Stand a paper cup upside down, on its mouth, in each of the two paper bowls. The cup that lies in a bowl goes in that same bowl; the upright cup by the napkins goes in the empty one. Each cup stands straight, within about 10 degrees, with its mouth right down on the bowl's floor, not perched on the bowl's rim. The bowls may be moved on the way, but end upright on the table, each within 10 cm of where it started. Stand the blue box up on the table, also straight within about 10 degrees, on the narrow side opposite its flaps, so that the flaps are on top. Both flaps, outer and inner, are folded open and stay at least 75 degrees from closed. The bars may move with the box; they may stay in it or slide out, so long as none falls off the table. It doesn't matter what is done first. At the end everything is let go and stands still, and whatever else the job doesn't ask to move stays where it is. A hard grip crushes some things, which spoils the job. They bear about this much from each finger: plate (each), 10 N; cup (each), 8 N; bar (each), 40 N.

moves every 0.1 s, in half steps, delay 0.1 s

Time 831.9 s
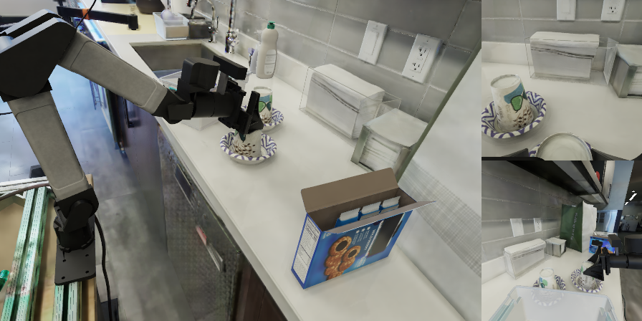C535 R518592430576520561563500422075

R490462489
R483442484
R466420470496500505500
R457398462496500505500
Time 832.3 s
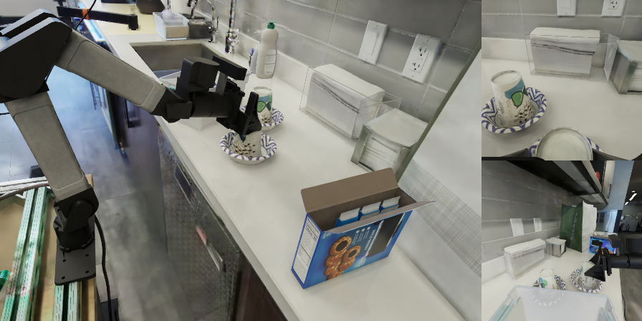C535 R516591428576524561563500422075

R453400459496500505500
R454426461493500508500
R460460462490502512500
R464482467487502514500
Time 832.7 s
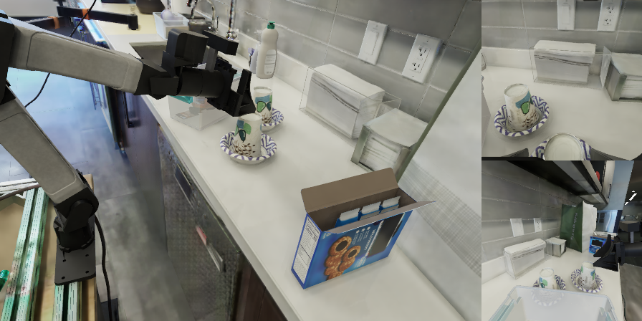C535 R510578424576524561563500422075

R468482469490502512500
R473470476494500506500
R477458478496500502500
R481452481
